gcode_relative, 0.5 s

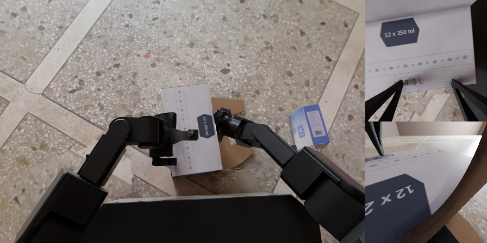R 442 -38 93, 43 84 -34, 88 -47 -1, 0. L 352 58 172, -1 -37 -93, -100 4 -1, 99. Camera 226 64 950, 23 -5 -97, -5 -100 4

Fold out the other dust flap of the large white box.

T1 G91 G1 X0.6 Y-0.5 Z0.0
T2 G91 G1 X0.0 Y0.0 Z0.0 A0.0 B0.0 C0.0 S100.0
